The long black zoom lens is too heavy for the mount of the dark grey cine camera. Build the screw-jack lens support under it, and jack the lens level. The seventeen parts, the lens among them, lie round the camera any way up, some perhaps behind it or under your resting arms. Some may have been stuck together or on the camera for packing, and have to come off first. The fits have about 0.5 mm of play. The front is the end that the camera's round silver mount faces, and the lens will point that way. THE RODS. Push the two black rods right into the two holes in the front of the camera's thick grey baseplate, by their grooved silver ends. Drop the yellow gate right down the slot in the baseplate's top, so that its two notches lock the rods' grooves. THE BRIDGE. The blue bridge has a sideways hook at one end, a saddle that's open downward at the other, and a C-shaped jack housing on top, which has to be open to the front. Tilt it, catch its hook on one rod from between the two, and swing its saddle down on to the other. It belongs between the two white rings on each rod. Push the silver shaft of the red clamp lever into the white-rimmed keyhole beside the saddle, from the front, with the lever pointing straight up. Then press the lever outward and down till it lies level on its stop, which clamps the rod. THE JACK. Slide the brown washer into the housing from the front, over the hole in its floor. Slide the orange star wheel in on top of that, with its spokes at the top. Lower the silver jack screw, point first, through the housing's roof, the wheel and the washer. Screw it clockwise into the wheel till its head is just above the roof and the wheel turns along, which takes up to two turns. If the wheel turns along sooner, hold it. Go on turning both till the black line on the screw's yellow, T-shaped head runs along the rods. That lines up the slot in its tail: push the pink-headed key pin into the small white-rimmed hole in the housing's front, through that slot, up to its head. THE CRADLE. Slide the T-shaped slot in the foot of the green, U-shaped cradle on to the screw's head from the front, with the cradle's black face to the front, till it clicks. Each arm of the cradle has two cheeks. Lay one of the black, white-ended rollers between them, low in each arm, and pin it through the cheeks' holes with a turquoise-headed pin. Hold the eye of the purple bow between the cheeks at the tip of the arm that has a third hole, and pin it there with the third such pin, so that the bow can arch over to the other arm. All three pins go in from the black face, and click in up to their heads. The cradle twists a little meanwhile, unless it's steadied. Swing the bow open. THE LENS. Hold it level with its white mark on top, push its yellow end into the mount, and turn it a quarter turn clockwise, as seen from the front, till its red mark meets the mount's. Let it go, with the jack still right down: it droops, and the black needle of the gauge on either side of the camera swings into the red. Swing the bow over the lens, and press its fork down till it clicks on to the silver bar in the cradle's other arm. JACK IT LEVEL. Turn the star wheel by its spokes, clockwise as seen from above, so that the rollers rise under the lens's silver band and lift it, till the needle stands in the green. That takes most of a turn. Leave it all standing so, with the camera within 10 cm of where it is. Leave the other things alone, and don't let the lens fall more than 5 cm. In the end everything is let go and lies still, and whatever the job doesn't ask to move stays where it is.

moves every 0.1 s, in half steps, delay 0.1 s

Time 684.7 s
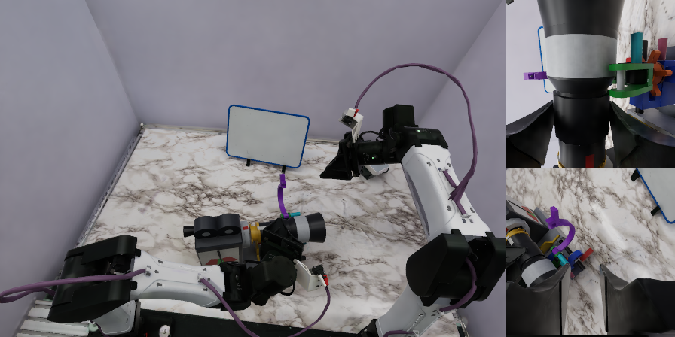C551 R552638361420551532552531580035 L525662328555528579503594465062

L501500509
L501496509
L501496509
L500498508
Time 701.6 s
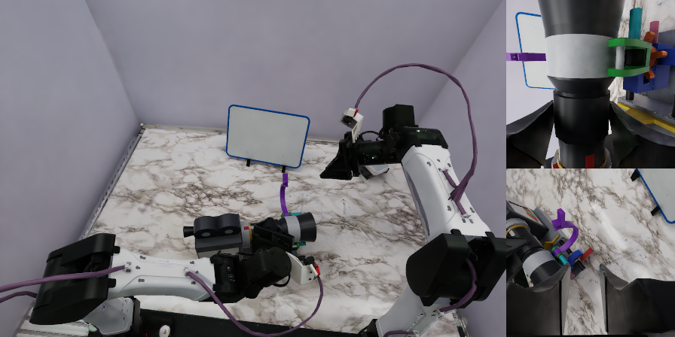C551 R552638361420551532552531580035 L520663329553541574505586449062

L478510504452494500490
L479510502444496497490
L482510498442496497490
L482510497439496495490
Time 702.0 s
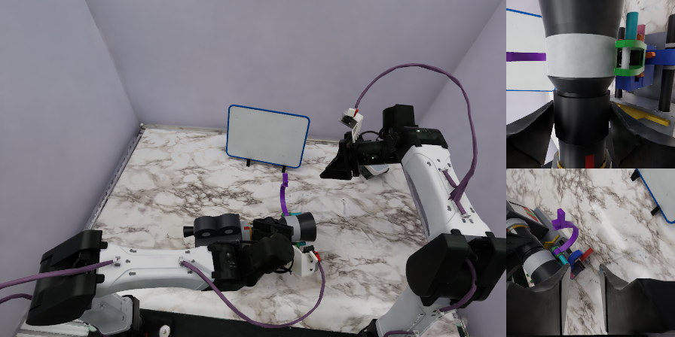C551 R552638361420551532552531580035 L520664329554554564508573432062

L484508497439496495490
L485508495437496495490
L485508493437496495490
L487508494439498495490
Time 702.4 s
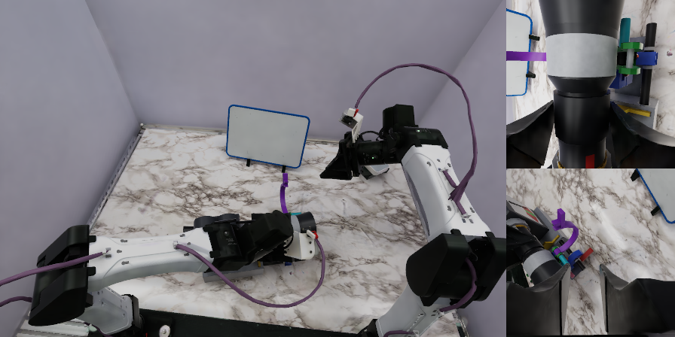C551 R552638361420551532552531580035 L520664329557567548512551415062

L488508492439498495490
L490508493439500495490
L490506491439500495490
L492504491439500495490
